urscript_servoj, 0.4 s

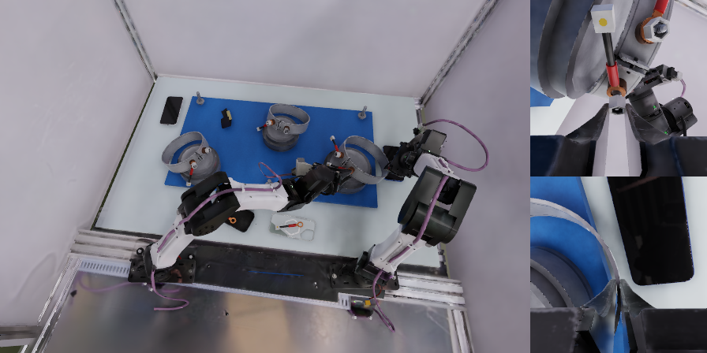R joints -28 99 57 -16 -17 5, 364 -429 57, 59 3 -81, -35 -89 -29, 5. L joints -65 131 88 16 -20 -118, 299 -259 120, 67 -62 -40, 49 -3 87, 15. Camera -149 -25 937, 47 3 -88, 3 -100 -1
servoj([-0.4830, 1.7235, 1.0034, -0.2854, -0.2990, 0.0869]) # right
rq_move(241) # right
servoj([-1.1393, 2.2835, 1.5371, 0.2860, -0.3434, -2.0539]) # left
rq_move(211) # left

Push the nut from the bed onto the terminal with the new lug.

servoj([-0.4861, 1.7284, 1.0068, -0.2956, -0.3154, 0.0808]) # right
rq_move(255) # right
servoj([-1.1394, 2.2951, 1.5449, 0.2948, -0.3480, -2.0537]) # left
rq_move(255) # left
